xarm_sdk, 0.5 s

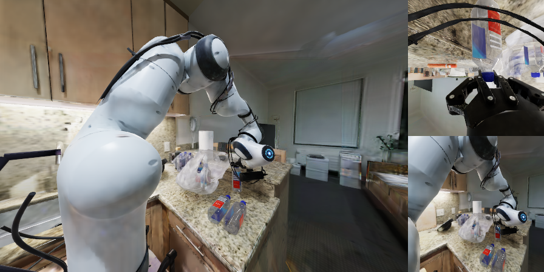R 698 26 167, 62 65 -44, -72 69 0, 31. Camera -61 -263 422, 80 59 -6, 60 -80 -1
arm.set_servo_cartesian([698.2, 25.6, 167.5, 179.8, 63.7, -134.1])
arm.set_gripper_position(300)

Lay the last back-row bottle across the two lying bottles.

arm.set_servo_cartesian([657.9, -21.0, 206.6, 146.7, 53.8, -179.0])
arm.set_gripper_position(297)
